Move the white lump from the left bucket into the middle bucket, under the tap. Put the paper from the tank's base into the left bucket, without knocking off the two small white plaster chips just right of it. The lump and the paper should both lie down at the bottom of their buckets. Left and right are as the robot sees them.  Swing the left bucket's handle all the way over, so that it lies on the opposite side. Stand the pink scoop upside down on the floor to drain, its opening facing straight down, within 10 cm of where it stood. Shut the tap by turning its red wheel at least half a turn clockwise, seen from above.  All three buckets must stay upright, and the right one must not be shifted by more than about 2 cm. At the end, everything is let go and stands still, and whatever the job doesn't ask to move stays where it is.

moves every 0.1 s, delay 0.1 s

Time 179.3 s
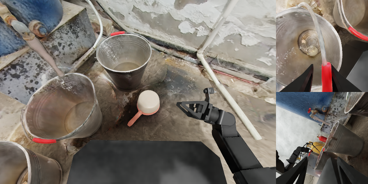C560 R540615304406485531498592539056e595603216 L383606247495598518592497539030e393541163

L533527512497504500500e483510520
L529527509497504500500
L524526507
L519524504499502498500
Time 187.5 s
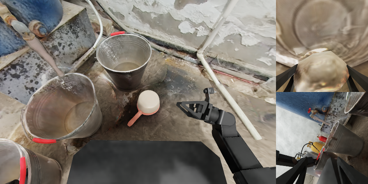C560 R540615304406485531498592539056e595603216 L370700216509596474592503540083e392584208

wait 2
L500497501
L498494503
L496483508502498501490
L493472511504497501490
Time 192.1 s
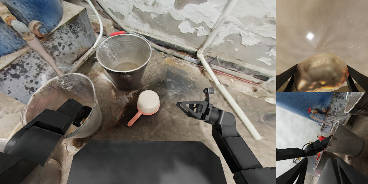C560 R540615304406485531498592539056e595603216 L416697311508599491543505590083e417595265

L496500503
L497499503
L497498504501498500518
L497497505501499500518
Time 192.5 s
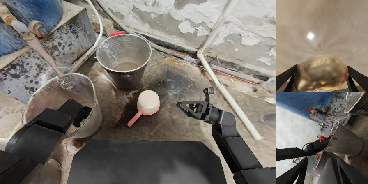C560 R540615304406485531498592539056e595603216 L415698311507599491543505590084e418594266

L497497505501499500515
L498498505
L497498503
L497499501
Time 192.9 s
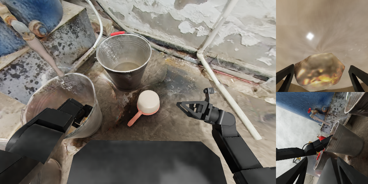C560 R540615304406485531498592539056e595603216 L415697312508599491542505590099e418594266

L497500500
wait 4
L499497501
L498493502
L496486505502500500500
L496480509504501500500
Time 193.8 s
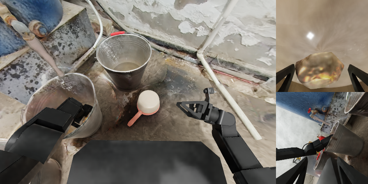C560 R540615304406485531498592539056e595603216 L415695313508599491541505591099e417594265

L498474506506502499500
L501469506508502498500
L504458511513503497495
L507449514517503496495
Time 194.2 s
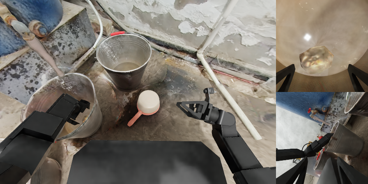C560 R540615304406485531498592539056e595603216 L413684316508600498541498591098e410594256

L504439514523503495491
L501433512526502494494
L489432505525500496491e486500445
L483432502524499497494e491499449
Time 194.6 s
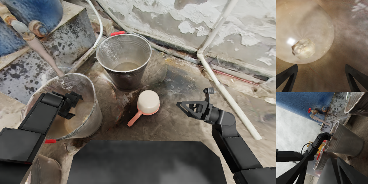C560 R540615304406485531498592539056e595603216 L413661321516595527539469587086e402593239

L476437496522498498492
L469442491519497499495
L461446486517496500492
L458447485517496501495
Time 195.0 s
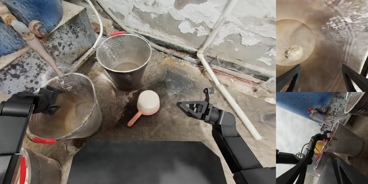C560 R540615304406485531498592539056e595603216 L401636322517582555533443575075e398592222

L453452481515495501493
L450457481514494501495
L446464480513493501493
L445470478512493500500
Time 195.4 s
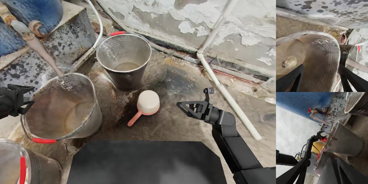C560 R540615304406485531498592539056e595603216 L382617317512566574528426561065e396588209

L439479476510491500500e504499485
L434487475509489499500e504501491
L435490480511487497500
L437493483511488496500
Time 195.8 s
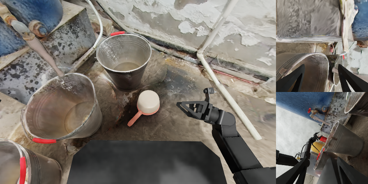C560 R540615304406485531498592539056e595603216 L355604310502549587521415548062e396587205

L439491492511489497500
L438486500512488497500
L450485506511490498500
L461489507508492498500
